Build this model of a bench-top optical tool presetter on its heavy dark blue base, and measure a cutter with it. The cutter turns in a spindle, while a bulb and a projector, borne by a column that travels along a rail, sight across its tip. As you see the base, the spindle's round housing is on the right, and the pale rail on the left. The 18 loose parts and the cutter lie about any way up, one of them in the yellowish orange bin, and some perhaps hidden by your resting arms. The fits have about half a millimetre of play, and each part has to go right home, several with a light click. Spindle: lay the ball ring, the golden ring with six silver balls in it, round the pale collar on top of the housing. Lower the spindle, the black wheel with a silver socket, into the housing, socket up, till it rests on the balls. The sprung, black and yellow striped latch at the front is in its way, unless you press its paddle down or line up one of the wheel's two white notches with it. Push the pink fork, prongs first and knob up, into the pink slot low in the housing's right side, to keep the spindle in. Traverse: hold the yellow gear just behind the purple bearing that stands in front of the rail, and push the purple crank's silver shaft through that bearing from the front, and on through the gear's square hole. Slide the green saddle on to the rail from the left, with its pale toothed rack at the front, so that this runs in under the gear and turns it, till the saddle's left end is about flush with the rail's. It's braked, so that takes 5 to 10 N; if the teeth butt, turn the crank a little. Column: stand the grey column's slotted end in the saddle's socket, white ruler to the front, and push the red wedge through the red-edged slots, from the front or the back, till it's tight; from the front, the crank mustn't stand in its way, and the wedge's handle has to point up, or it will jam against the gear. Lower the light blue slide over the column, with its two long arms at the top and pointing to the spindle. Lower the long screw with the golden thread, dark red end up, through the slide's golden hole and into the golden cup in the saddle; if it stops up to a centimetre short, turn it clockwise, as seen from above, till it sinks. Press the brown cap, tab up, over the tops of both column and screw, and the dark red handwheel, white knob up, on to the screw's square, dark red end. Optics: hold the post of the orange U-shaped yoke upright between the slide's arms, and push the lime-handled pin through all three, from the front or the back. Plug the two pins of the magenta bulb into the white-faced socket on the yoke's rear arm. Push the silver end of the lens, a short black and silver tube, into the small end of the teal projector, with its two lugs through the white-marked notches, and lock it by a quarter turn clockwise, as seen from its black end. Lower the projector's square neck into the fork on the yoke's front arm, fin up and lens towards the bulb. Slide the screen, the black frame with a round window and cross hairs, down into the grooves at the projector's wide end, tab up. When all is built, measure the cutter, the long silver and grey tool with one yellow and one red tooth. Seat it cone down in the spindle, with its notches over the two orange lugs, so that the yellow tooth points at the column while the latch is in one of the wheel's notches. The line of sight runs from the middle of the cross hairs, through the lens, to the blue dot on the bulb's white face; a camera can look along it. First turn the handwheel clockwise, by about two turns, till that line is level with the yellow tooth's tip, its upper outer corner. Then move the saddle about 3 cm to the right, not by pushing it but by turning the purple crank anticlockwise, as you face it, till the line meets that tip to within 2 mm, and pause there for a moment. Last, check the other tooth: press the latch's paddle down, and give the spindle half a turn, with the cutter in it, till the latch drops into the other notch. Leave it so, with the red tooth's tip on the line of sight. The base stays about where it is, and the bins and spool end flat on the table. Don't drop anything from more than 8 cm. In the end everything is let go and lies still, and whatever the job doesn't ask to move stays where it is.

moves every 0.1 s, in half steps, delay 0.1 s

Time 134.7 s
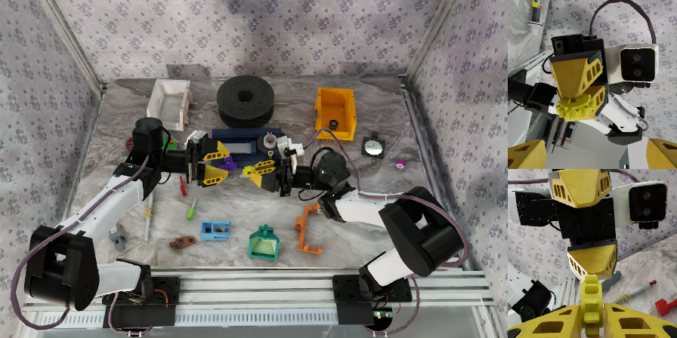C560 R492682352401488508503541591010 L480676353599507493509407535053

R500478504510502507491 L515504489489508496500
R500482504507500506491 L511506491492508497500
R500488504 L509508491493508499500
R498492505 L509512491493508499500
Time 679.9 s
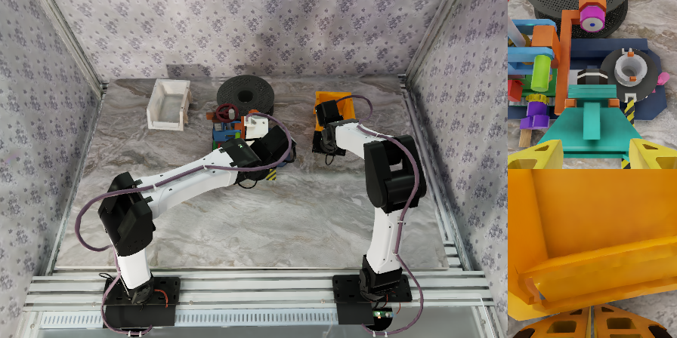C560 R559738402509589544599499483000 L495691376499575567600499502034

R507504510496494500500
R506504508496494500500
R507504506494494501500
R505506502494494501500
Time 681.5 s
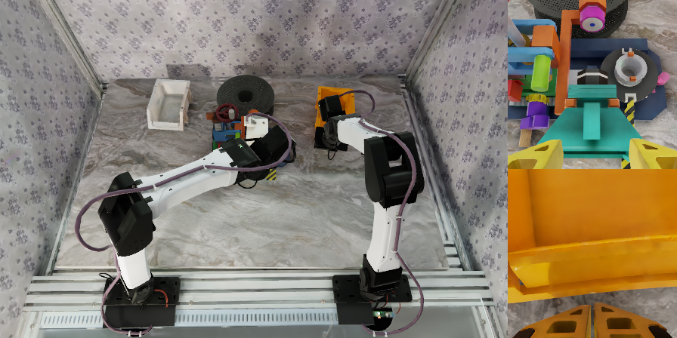C560 R561738405508590543599498486000 L495691376499575567600499502034

hold
hold
R497496497 L488490499497502499508
R494494492 L477478497495504498508
R492484486 L451472489492508497512
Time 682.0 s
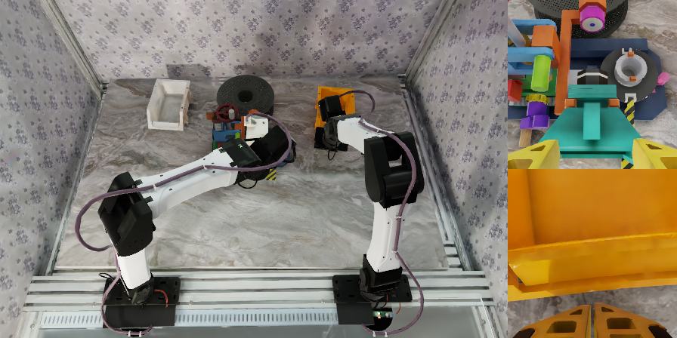C560 R561738404508590542599498486000 L495691376499575566600500502041

R494476481 L425466484487512495508
R495472478 L417464476486514493500
R499460470 L413470467488520492508
R506446460 L415488462488524492508
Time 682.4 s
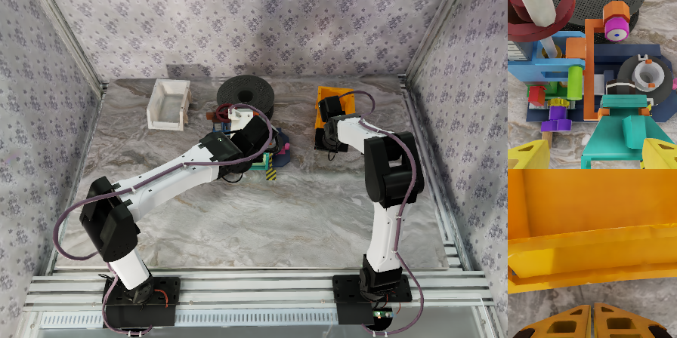C560 R561738403508591540599497486000 L483685377503576565600496501053

R508440455503502501500 L418500460488528492500
R524434467498502501514 L424494469495530489508
R539438475491504500508 L429488471501532488508
R548440480487504501505 L437490472505532487500
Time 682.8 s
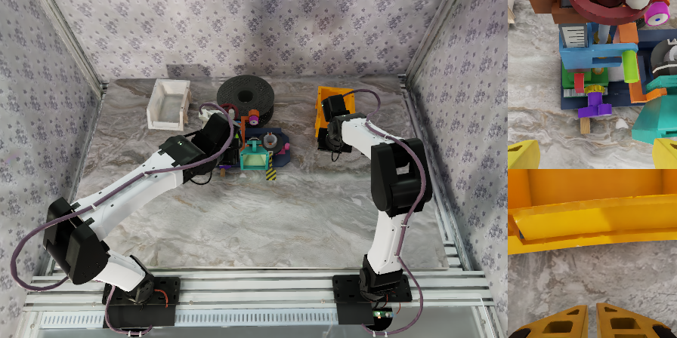C560 R563732398508592538599497486010 L467685374508579560600494494064

R565434499486504502500 L439490473510534489508
R572438504483504501506 L443492476515536489508
R575446505479502503506 L443494476517538490505
R551478492477500502500 L469492481516532491500
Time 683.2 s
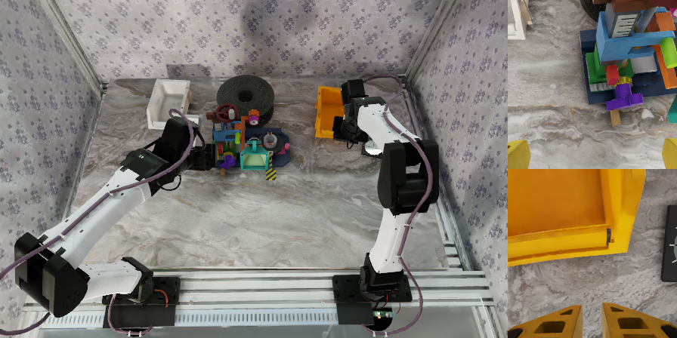C560 R575720402509593535598498481012 L452685371516577562599491486072

R548502485473498504507 L471492480521534493508
R549510487471498504507 L465496481524536496508
R552504498475498507500 L452500476527536496500
R566506505476500509507 L453494480530536497500
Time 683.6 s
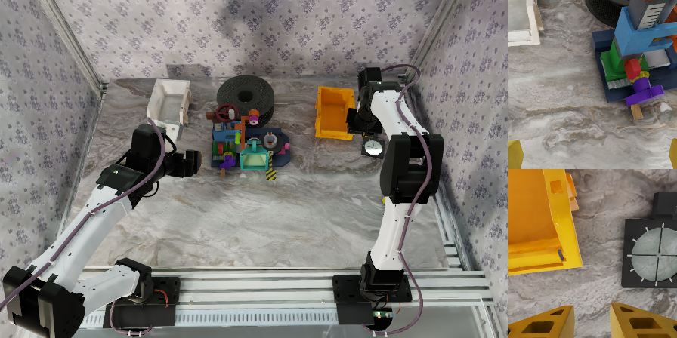C560 R584719404508596525598497480018 L441687369520572566597493479080

R572510504476502509507 L467492480533540500500
R559514499476500509500 L481494482531538501500
R546522499477498508507 L498500486527534501500
R531524497480498509507 L512500488523532498500
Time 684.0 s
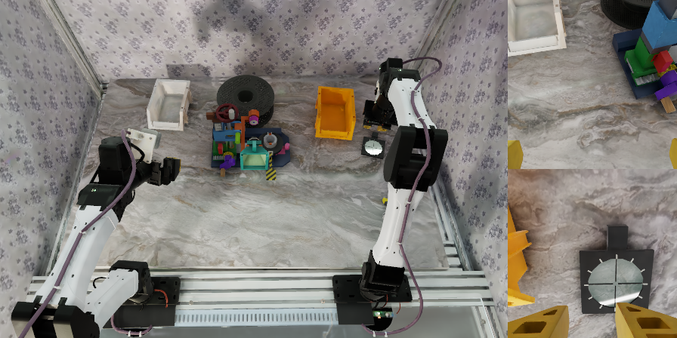C560 R596721408506598517597499477028 L431688368524566571596497471080

R524522500484498509500 L517500490521526497500
R521518497486498508500 L516500491518522496500
R515514495487498506500 L516494491516520497500
R507512497489498505507 L516492493514516498500
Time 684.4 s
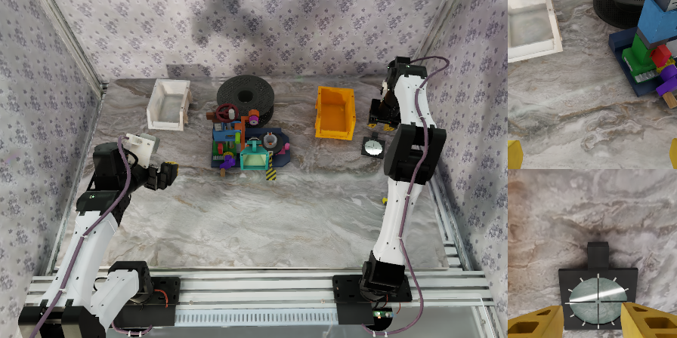C560 R601724411503599513597500478031 L431690368528564572594498465080

R500512496491498504507 L518490492514514496500
R498514496491500504500 L517492490511514495500
R500514496491500504500 L519494489511514495500
R500514500493500503500 L517494490509514496500
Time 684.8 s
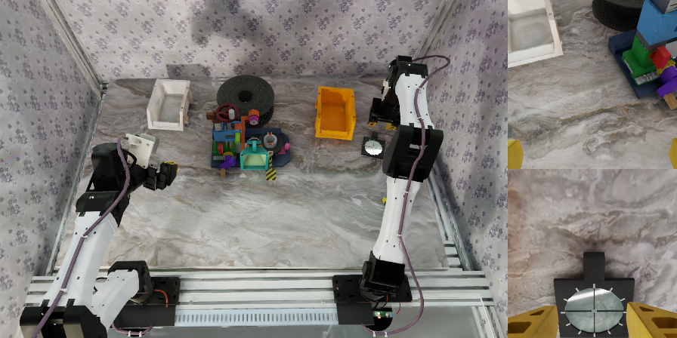C560 R601725413502599512598500478037 L431690368529562573593499464080

R501514497493500503500 L516494491507510497500
R501510493493500503500 L511492495505508498500
R499508489493500503500 L505498498
R499506487493500503500
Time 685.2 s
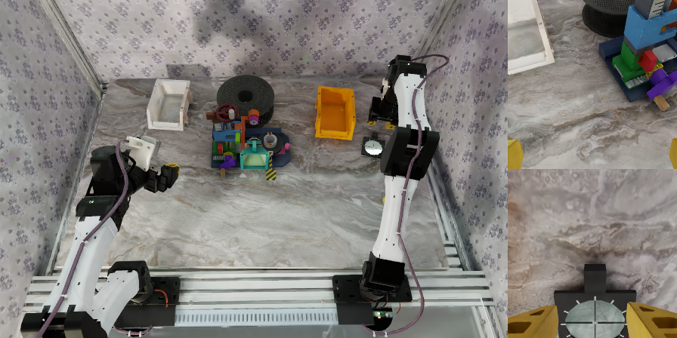C560 R601726414502599511598500478037 L433688367533559574591499459080

R499504487495502502500
R499506489
R499506489
R499506489
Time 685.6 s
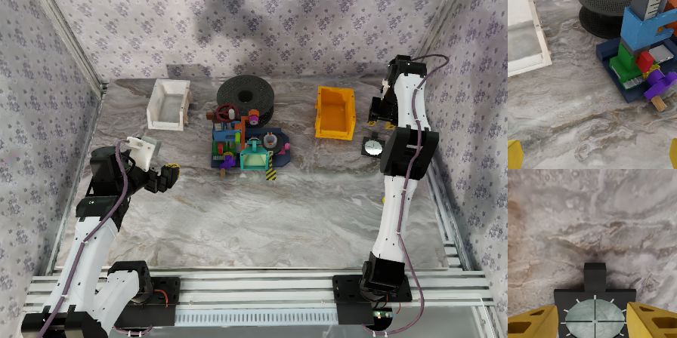C560 R601726414502599511598501478037 L433689367534559574591499459080

R499506489
R499506492
R499504494
hold
